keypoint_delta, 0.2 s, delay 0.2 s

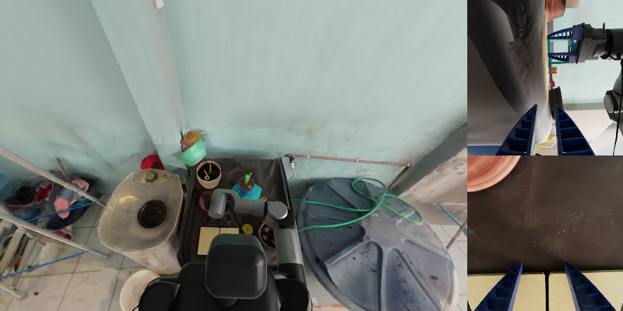R -66 1051 394, -3 100 3, 100 3 -1, 54. L -143 1060 156, 46 1 89, 3 -100 -1, 21. Camera 1063, 1 75 66, 100 -1 0

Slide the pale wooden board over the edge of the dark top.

R496501462496501499505501499 L500500500500505500500496500
